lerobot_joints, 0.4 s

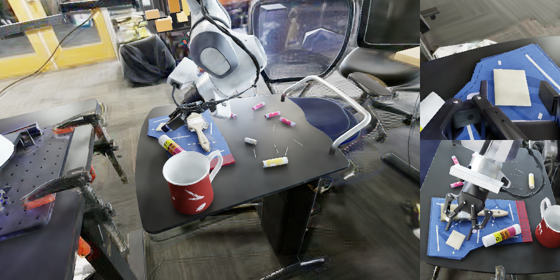R joints 6 55 4 -105 28 114 15, 378 180 25, -69 36 -62, 47 88 -1, 62. Camera 355 -441 414, 18 77 -61, 95 -30 -9
{"j1.pos": 5.8, "j2.pos": 55.3, "j3.pos": 3.9, "j4.pos": -104.7, "j5.pos": 28.2, "j6.pos": 114.3, "j7.pos": 15.3, "grip.pos": 70}

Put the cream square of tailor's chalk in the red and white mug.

{"j1.pos": 5.9, "j2.pos": 56.8, "j3.pos": 4.0, "j4.pos": -104.1, "j5.pos": 28.4, "j6.pos": 116.2, "j7.pos": 14.6, "grip.pos": 71}
